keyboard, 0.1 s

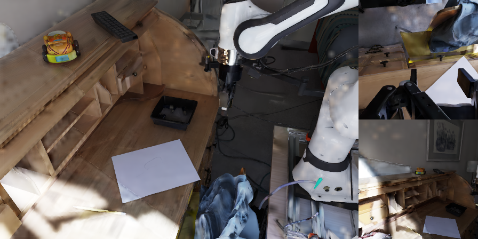R 162 591 745, 1 98 -18, -37 -16 -91, 55. Camera 803, 0 65 76, 100 0 0

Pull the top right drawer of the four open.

> d3 f25 w9 j1
